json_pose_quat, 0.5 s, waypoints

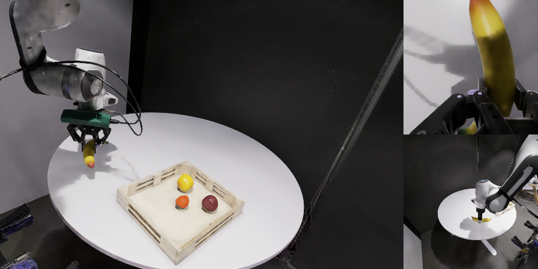R 544 220 67, 0 1 -100, -71 71 1, 32. Camera 106 -480 578, 77 46 -44, 58 -79 20
{"arm": {"position": [0.544, 0.220, 0.067], "rotation": [0.002, -0.383, 0.924, 0.007], "gripper": 0.032}}

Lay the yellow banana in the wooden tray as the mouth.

{"arm": {"position": [0.535, 0.144, 0.127], "rotation": [-0.001, -0.453, 0.892, -0.001], "gripper": 0.000}}
